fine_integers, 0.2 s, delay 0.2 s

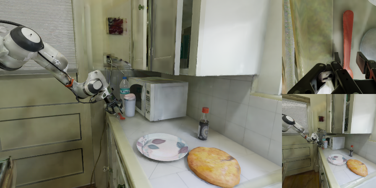R 677 380 24, 46 -11 -88, 85 -22 47, 36. Camera 240 -572 376, 54 82 -20, 84 -55 0
67737,37987,2364,21567,16678,4367,3578

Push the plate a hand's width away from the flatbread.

66384,36949,5397,21573,16703,4339,0
